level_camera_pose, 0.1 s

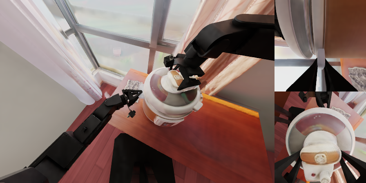R 160 306 235, -26 97 -5, -17 1 99, 93. L 7 423 237, 91 0 42, 0 100 0, 16. Base. Camera 624, -2 86 50, 100 2 0
R540576309474597495483501599093 L502606309591500542500600500016 B500500500

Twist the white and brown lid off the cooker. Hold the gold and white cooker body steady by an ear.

R540572308474597494482501598081 L502606309591500542500600500004
